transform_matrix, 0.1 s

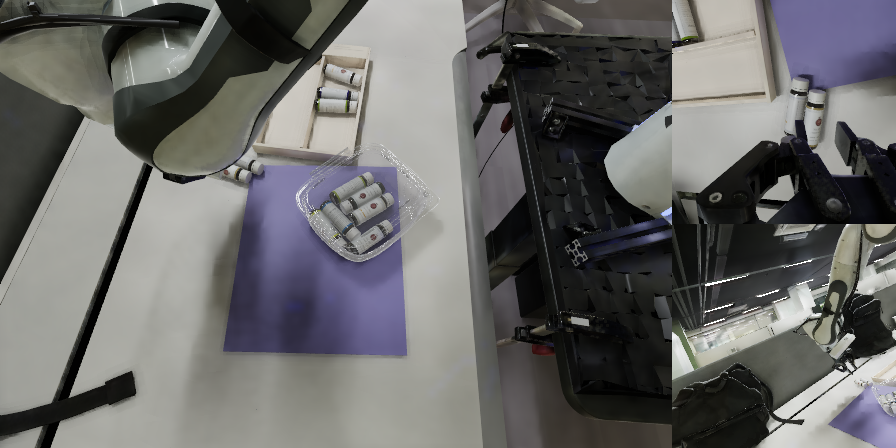R 653 7 106, -12 -34 -93, 23 90 -36, 32. Camera 452 351 566, 3 -45 -89, -100 -7 0
matrix: -0.965 0.231 -0.123 0.653 0.260 0.902 -0.344 0.007 0.031 -0.364 -0.931 0.106; gripper: 0.032

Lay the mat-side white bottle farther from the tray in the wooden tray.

matrix: -0.961 0.245 -0.130 0.670 0.277 0.870 -0.407 0.006 0.013 -0.427 -0.904 0.093
